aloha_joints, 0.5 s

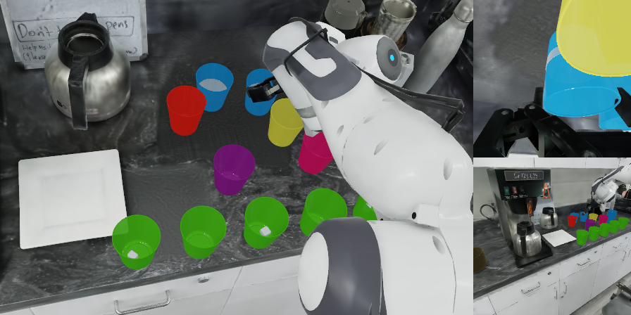R joints -23 44 8 -83 43 149 -80, 806 -177 77, 55 28 -79, -46 89 0, 74. Camera 178 164 854, 49 -26 -83, -24 -96 15
[-0.394, 0.773, 0.144, -1.455, 0.752, 2.604, -1.397, 0.84]

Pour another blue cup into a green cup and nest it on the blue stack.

[-0.397, 0.773, 0.144, -1.455, 0.753, 2.590, -1.401, 0.39]
